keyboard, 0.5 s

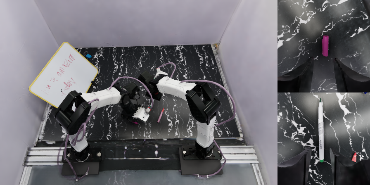R 94 916 517, 18 87 45, 93 1 -37, 35. L -31 920 381, 43 87 -25, -51 0 -86, 36. Camera 970, 0 86 51, 100 0 0

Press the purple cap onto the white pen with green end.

R> f1 x1
